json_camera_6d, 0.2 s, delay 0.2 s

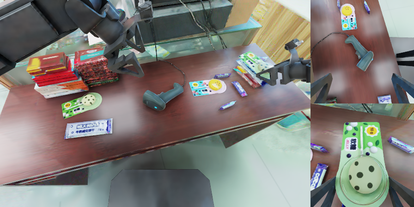R 454 -129 562, -31 -19 93, 89 -39 22, 82. L -41 -119 383, 58 44 69, 1 84 -54, 99. Base. Camera 483, 0 -51 -86
{"right": {"position": [0.454, -0.129, 0.562], "rotation": [-0.325, -0.901, -0.289, 0.893, -0.393, 0.222], "gripper": 0.082}, "left": {"position": [-0.041, -0.119, 0.383], "rotation": [0.817, -0.319, -0.480, 0.010, 0.841, -0.541], "gripper": 0.099}, "base": [0.000, 0.000, 0.000]}

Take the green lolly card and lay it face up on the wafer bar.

{"right": {"position": [0.457, -0.120, 0.575], "rotation": [-0.320, -0.902, -0.291, 0.894, -0.389, 0.221], "gripper": 0.075}, "left": {"position": [-0.041, -0.120, 0.383], "rotation": [0.817, -0.319, -0.480, 0.010, 0.841, -0.541], "gripper": 0.100}, "base": [0.000, 0.000, 0.000]}
